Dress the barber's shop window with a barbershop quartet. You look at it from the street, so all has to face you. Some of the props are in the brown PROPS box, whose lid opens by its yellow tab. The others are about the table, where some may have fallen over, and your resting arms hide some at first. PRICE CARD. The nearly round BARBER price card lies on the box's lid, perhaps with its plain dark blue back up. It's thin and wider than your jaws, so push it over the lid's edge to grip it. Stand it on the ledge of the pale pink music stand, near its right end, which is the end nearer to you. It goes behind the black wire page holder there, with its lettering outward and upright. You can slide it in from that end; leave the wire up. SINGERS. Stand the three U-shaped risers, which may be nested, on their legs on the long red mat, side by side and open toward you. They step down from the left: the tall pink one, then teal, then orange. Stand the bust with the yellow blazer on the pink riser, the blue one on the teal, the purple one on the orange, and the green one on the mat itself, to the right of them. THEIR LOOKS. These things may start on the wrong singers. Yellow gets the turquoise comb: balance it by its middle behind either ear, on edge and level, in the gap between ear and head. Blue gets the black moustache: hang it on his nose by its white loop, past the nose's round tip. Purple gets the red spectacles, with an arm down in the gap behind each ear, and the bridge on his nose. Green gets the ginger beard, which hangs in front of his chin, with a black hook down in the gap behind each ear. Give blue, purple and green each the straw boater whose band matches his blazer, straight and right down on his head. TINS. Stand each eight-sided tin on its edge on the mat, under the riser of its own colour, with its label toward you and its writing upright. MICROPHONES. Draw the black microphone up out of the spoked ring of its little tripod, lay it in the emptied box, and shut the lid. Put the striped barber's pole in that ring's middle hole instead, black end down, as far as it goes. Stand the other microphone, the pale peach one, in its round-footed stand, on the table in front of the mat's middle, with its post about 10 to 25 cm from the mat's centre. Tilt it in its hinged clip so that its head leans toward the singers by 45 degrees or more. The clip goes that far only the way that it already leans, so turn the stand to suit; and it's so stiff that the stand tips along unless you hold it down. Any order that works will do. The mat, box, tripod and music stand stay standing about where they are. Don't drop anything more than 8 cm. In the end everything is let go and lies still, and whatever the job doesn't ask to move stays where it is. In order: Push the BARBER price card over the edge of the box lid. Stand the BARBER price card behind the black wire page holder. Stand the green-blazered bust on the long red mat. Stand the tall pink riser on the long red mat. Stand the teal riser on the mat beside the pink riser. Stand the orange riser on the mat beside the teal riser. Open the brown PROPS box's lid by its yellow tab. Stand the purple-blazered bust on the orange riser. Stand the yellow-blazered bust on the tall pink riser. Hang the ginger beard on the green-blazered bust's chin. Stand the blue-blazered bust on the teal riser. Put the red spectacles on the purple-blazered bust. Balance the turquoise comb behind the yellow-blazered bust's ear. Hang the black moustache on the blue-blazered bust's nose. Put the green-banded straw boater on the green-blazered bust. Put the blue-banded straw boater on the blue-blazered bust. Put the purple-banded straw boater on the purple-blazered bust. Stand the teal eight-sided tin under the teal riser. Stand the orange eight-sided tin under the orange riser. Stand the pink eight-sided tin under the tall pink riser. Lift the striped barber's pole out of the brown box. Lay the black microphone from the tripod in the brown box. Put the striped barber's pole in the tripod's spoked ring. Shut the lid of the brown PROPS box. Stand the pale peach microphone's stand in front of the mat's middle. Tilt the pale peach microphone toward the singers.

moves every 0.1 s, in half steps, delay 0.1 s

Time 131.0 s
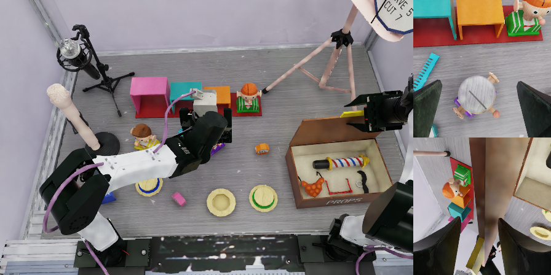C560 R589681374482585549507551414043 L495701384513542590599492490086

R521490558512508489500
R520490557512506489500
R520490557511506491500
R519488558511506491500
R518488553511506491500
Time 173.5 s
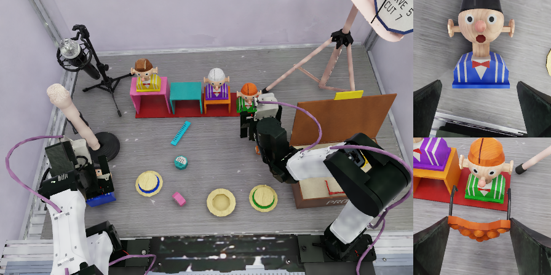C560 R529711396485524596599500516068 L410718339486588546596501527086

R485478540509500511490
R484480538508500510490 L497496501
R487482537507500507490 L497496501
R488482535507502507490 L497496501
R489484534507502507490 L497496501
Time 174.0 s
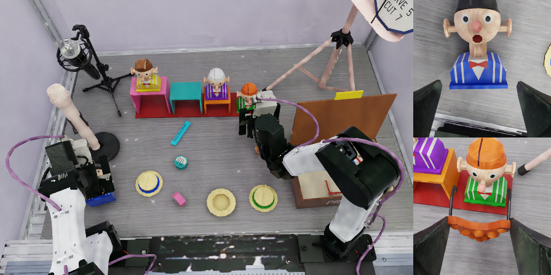C560 R529713399485525596599501515068 L411719340488588546596500526086

R489482531507502507490 L497496501
R491476528509502508490 L497496501
R492470526509502508490
R492468526511502509490
R492468526509502508490 L497496501
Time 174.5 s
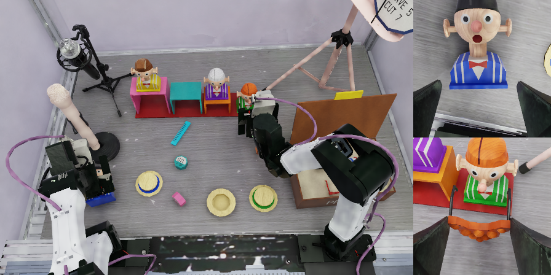C560 R528715400486526596599501515068 L411719340488588546596500526086

R493470524509500508490
R493472522510500507490
R495484511507500504490
R496496502
hold
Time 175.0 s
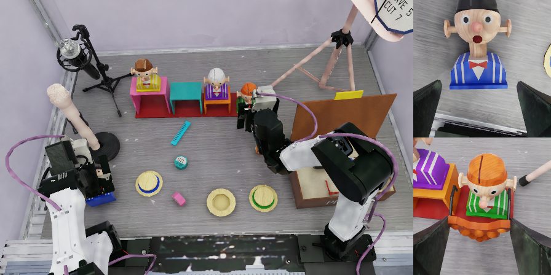C560 R528711403486521597599504514068 L411718340488588546596500526086

hold
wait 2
R501504506
R504506512500502500490
R504506512
R504506515
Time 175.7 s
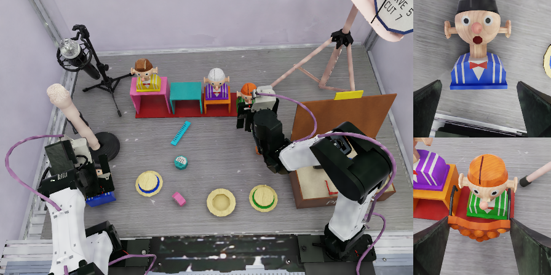C560 R527711404486521597599504514068 L411718340488588546596500526086

R504504515500504500490
R504502515
R503504517
R504506515498504499490
R504506515
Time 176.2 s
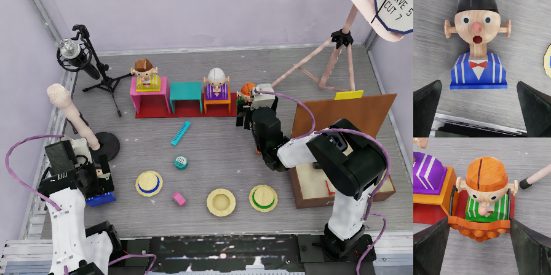C560 R527712406487521597599504512068 L411718340488588546596500526086

R503504509
R507506504
R504506501
R504506501
R504506501
R504506501
R504506501
R504506501
R506506499
R504506498
R504506498
R501504498
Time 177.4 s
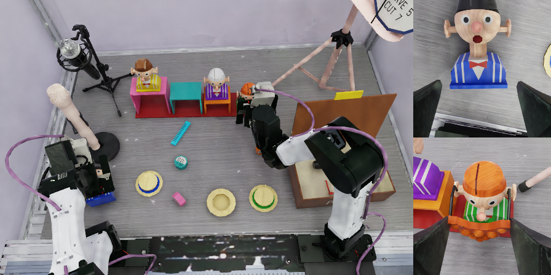C560 R528713408488521597599504511068 L411718340488588546596500526086

R501504498
hold
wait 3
R503500507
R501500513
R502500516502502501490
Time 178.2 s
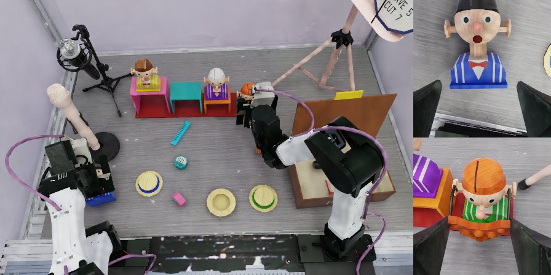C560 R528713408488522597599504511068 L411718340488588546596500526086

R501498520
R502498518502502501490
R501496520
R500496514
R500498507
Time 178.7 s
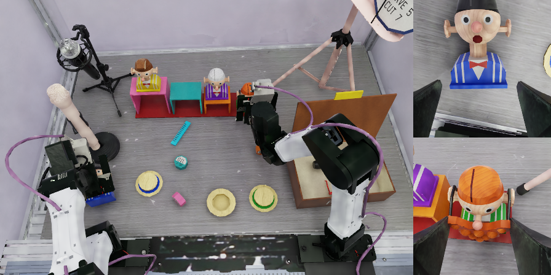C560 R528713412490521597599504509068 L411718340488588546596500526086

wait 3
R499504502
R499510502498500499490
R497514501
R496514502497500498490
R497512501
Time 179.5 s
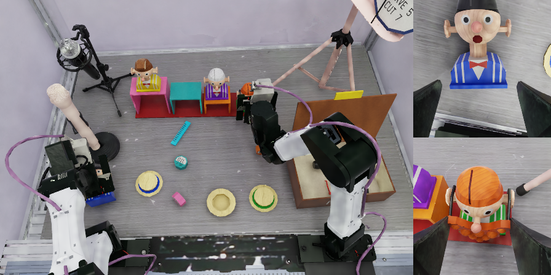C560 R528715412490522597600503509068 L411718340488588546596500526086

R497506501
hold
hold
hold
R498500499500500500520
R498502499500500500520
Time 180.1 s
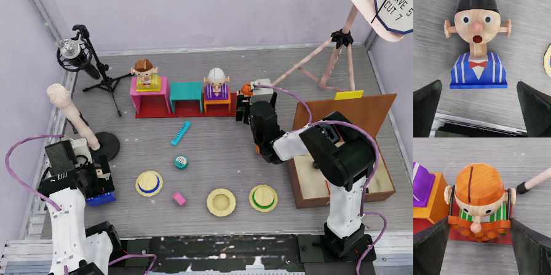C560 R528716412491523597600503509068 L411718340488588546596500526086

R500500500500500500519
hold
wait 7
L499522502
L499540502
L498552503
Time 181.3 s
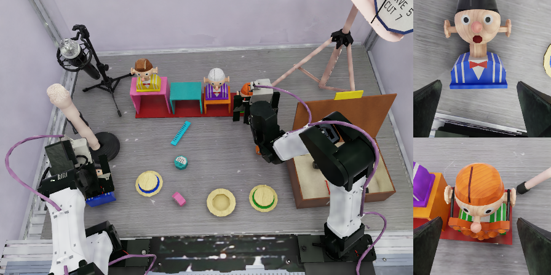C560 R528716412491523597600503509086 L410718340487587547596500526086

L500560500
L499554502
L497546505
L497540505
L499538502503500502500
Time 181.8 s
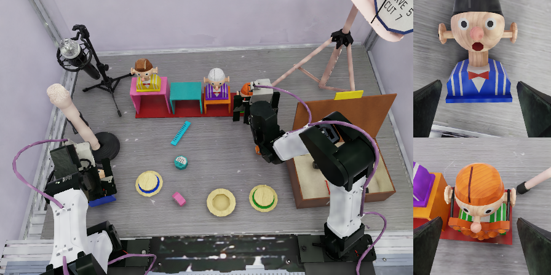C560 R528716412491523597600503509086 L410726341488588546596500526086

L503536499
L504536498
L504536498500502500500
L504530498
L504524498
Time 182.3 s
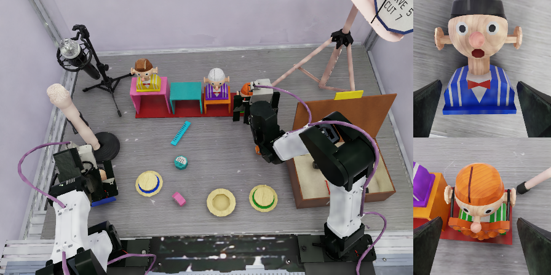C560 R528716412491523597600503509086 L410729341487587547597500526086

L503520495
L504520493
L504520491
L504522491
L504518491
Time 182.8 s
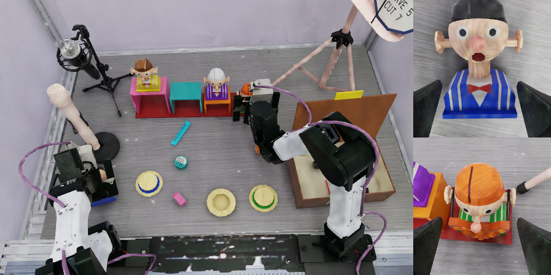C560 R528716412491523597600503509086 L410730341487587547597500526086

L502510497
hold
hold
hold
hold
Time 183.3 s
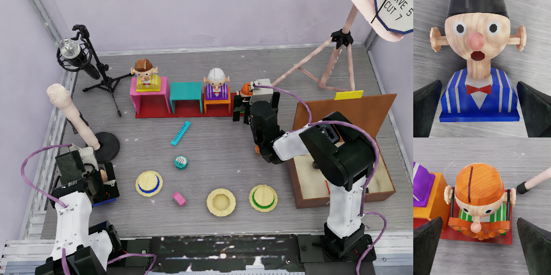C560 R528716412491523597600503509086 L410732341487587547597500526086

hold
hold
R500500500500500500496 L501502498500500500460
L501500498500500500460
L501500498500500500460
L502502497498500499460
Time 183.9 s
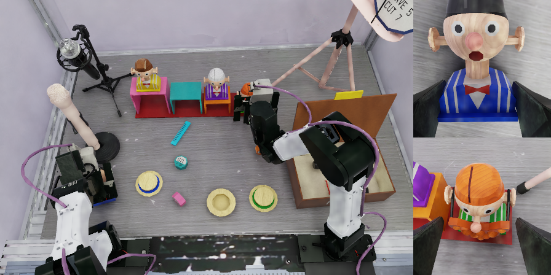C560 R528716412491523597600503509083 L410732341487587547597500526075

L502502497498500499460
L502502497498500499460
R498494470
R498490441
R503490442
R502480425498502499500 L501492498
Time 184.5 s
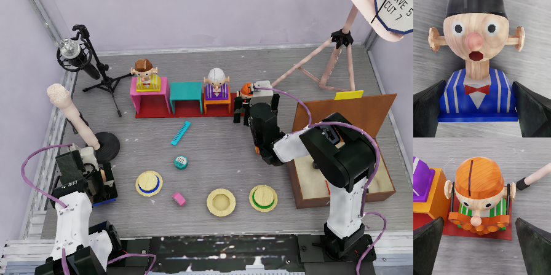C560 R528716409490524597600503509083 L410732341487587547597500526075

R506474422497504498500 L502482497
R511480404493506496500 L502472497
R512490424493504496500 L502474497
R520498424488508492500 L508472498498508499490
R527510420483510486500 L513472506502516501490
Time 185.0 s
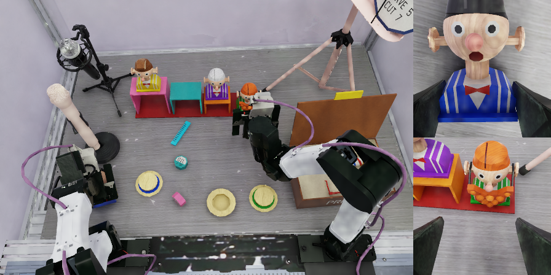C560 R526709396490523597599503510083 L411731339488589545597500525075

R531514400478510483500 L519472508503522502490
R530508390477508480500 L529472510504530501490
R539512391474512478500 L535472512507536500490
R546524410475512476500 L532472514508532498490
R554530409472512474500 L532472517508534498490
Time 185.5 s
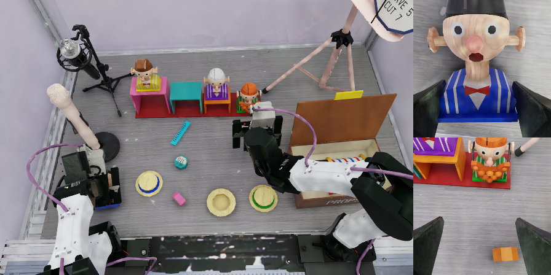C560 R526705381492531595600500508083 L415731337494590544599501511075

R558526406472512474500 L532474517508532498490
R551522424477512477500 L525474519508526498490
R553506425478512478500 L523480520511522498490
R559498426478512478500 L518486519511518498490
R572490421474510478500 L515494520511514498490
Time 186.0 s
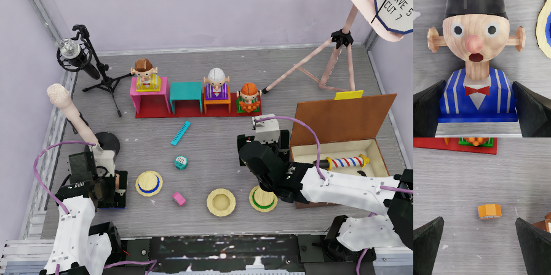C560 R532706366499545589599491506083 L420731337501590544600501495075

R583482419472510477500 L511506519509510497490
R580488438477510477500 L507506519509506497490
R589496446472508477500 L504502519509506497490
R597504452470506477500 L502500518509504497490
R609500453465504481500 L502500516508504498490
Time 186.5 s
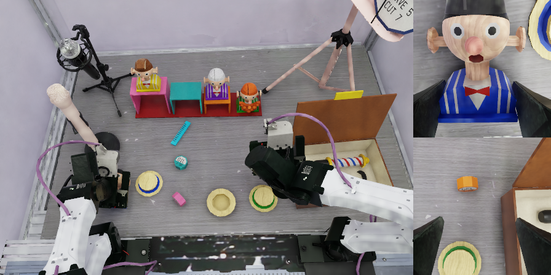C560 R543701356506556583599485503083 L421732338503589545600501491075

R612498462464502485500 L502500516508502498490
R608502469462496489500 L503500514507502497490
R597512474460490488500 L500500514507500497490
R590518476459486489500 L501500513507502497490
R583520481461480493500 L501500513507502497490
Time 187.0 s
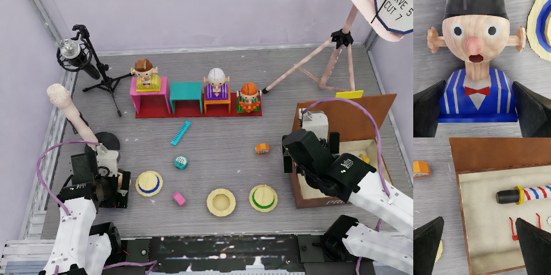C560 R564699354514568572599484496083 L421732338504589546600501491075

R560520482467478495500 L501500513507502497490
R556522482471476500500 L501500513507502497490
R552524480473474501500 L501500513507502497490
R547522483476478503500 L501500513507502497490
R552528477478480504500 L501500513507500497490
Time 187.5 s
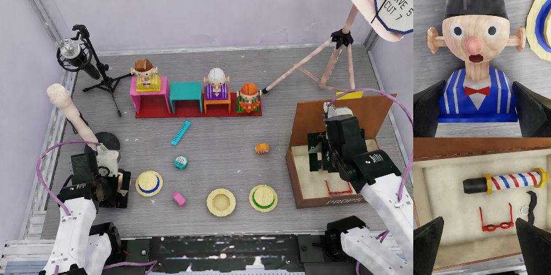C560 R579701353514578561599484497083 L421732338504589546599501490075

R546534471477478506500 L501500513507500497490
R544536470477480509500 L501500513507500497490
R534552467478482507500 L501500513507500497490
R512562472481478507500 L501500513507500497490
R501570474483480508500 L501500513507500497490
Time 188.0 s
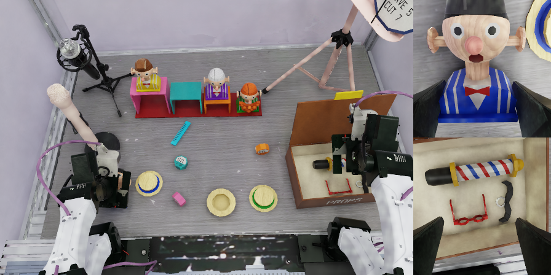C560 R592704349514582555599486497083 L421732338504589546599501490075

R500566478486484507500 L501500513507500497490
R501550488493488507500 L501500513507500497490
R495540497497488505500 L501500513507500497490
R491538499499488504500 L501500513507500497490
R488538499499490504500 L501500513507500497490
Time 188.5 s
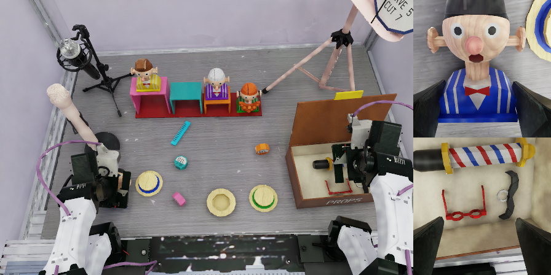C560 R594713346509587549599488502083 L421732338504589546599501490075

R488538499499490504500 L501500513507500497490
R488536499499492504500 L501500513507500497490
R491534499499492504500 L501500513507500497490
R489530498499492504500 L501500513507500497490
R489526498498492503500 L501500513507500497490
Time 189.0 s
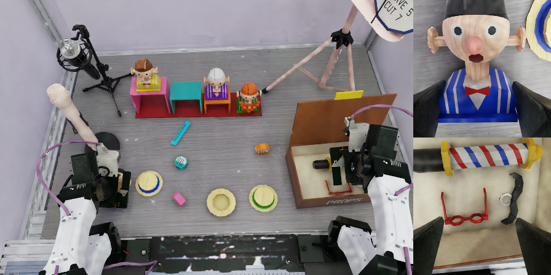C560 R594716346509587549599488503083 L421732338504589546599501490075

R489522498498494503500 L501500513507500497490
R491520496498494503500 L501500513507500497490
R492520494498494503500 L501500513507500497490
R490520493497494505500 L502500511507500497490
R490518493497494505500 L501500513507500497490
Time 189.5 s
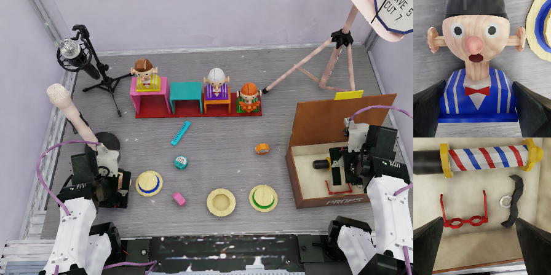C560 R594718346508587549599488504083 L421732338504589546599501490075

R492510497498496503500 L501500513507500497490
R494504501 L499500512507500497490
L501500513507500497490
L502500511506500499490
L501500513507500497490
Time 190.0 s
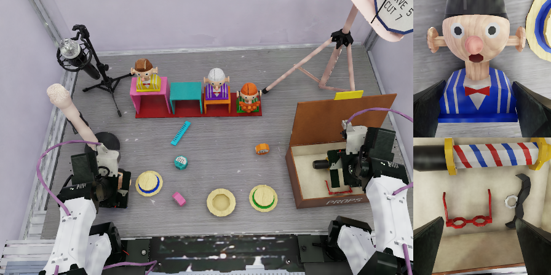C560 R593719346506587548599490505083 L421732338504589546599501490075

L499500512507500497490
R494516494491498503500 L499500504503500499514
R489532491481496507500 L503502499500502500512
R487544484473496508500 L503502499500502500512
R485550480467494509500
R489542481473496508500 L496490502493496503500
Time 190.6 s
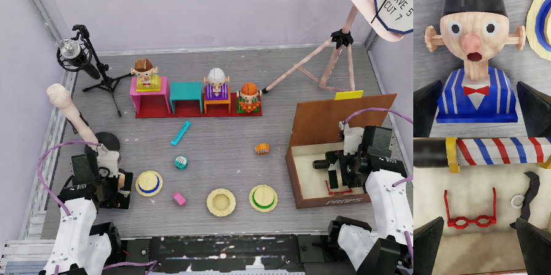C560 R592725344502593537600495508083 L422732338504589545599501489085

R493530481479498505500 L490482501485492504500
R496522485483500503500 L492482502481492507500
R496520485483500503500 L490474508482492505500
R495522482483500503500 L494474513488494504500
R497520483483500503500 L493476510488492504500
